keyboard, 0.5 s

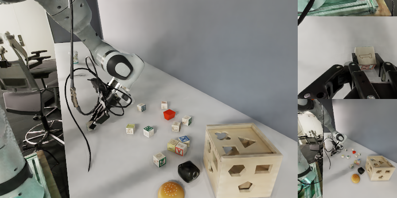R -271 443 685, -63 71 -30, -43 0 90, 30. Camera 471, -3 44 90, 100 6 0

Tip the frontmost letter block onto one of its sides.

> r10 x30
